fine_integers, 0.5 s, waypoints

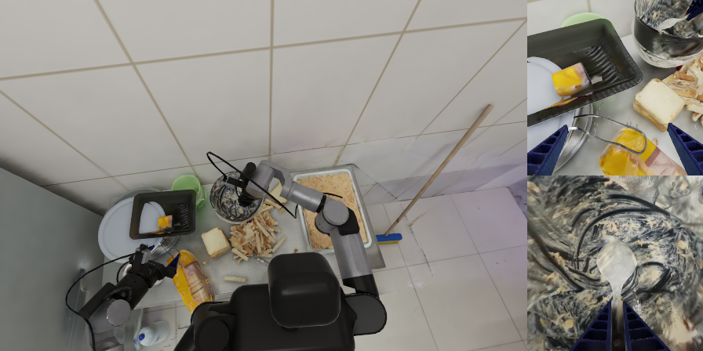R 458 121 156, 14 35 -93, 90 -44 -3, 13. L 241 418 239, 74 -31 -59, -37 -93 3, 103. Camera 56 55 1244, 42 -2 -91, -8 -100 -1
45807,12117,15563,-24482,-15124,-4462,1299,24133,41785,23949,25983,-4741,13039,10340

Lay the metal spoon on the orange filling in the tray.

44736,4063,21641,-23726,-12787,-8566,0,24133,41785,23949,25983,-4741,13039,10340
